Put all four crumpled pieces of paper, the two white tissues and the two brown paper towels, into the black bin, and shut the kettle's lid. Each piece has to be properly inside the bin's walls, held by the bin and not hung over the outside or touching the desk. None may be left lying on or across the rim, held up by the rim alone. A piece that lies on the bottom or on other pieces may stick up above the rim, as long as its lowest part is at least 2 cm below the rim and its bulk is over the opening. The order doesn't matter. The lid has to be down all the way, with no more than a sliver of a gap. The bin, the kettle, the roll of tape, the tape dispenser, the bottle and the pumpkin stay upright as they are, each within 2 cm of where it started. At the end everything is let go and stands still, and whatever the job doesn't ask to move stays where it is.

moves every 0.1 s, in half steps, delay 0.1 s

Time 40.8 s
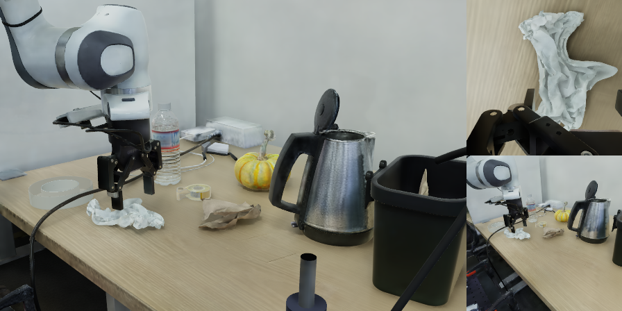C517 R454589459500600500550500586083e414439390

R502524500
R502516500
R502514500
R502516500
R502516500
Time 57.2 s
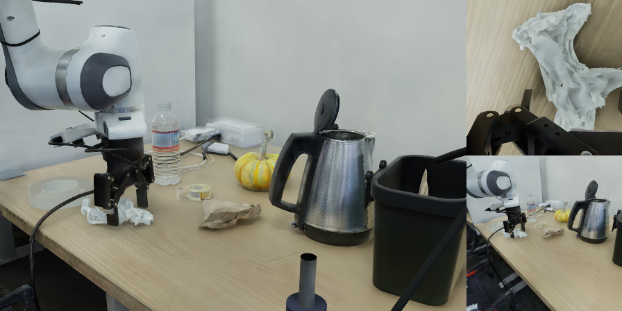C517 R451596460500600500542500591087e419442395

hold
hold
R500500500500498500460
R500500500500498500460
R500500500500500500460
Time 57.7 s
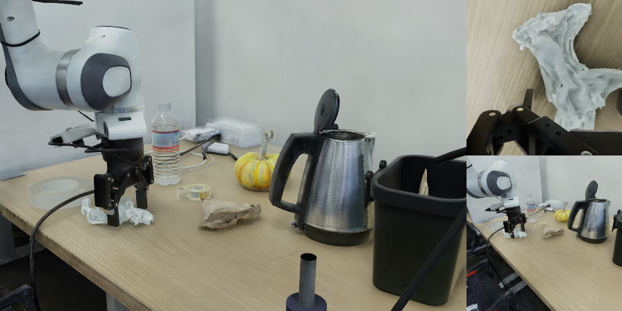C517 R450596460501600500542500591080e419442395

R500500500500500500460
R500500500500500500460
R500500500500500500460
R500500500500500500460
R500502500500500500460
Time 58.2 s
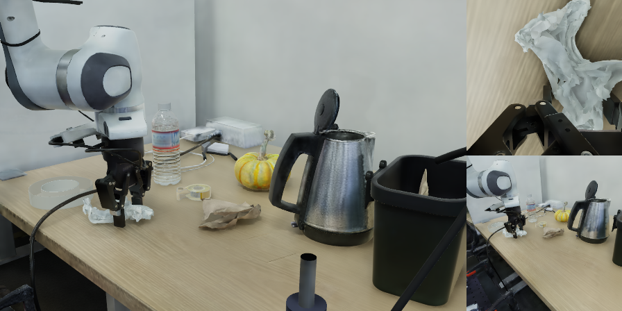C517 R451596460501600500542500591053e419442395

R500502500500500500460
R498502500
R498502500
R498502500
R498502500
R498502500
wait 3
R498470500
R498436500
R496398496500500500460
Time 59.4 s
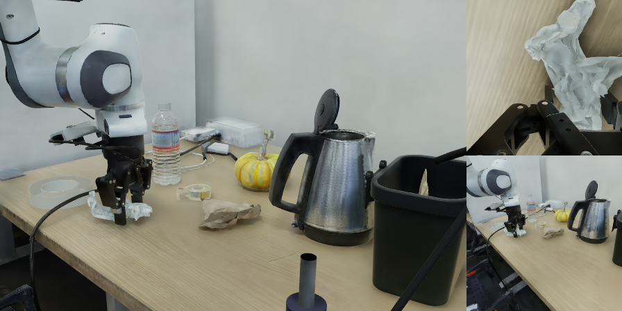C517 R451593460501600500542500591047e416441393

R495386490500500500460
R501386484500500502464
R507390484500498502467
R519390481500498502467
R524392478500500502467
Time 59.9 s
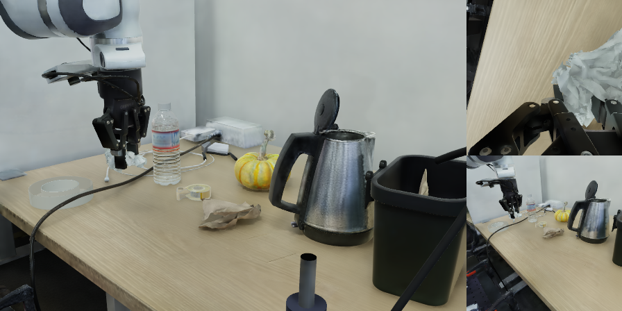C517 R452565458501600500541499591033e398437374

R540400467500492498490
R553408462500482494490
R559438460501478490490
R555460462501476490490
R555472466503476490490
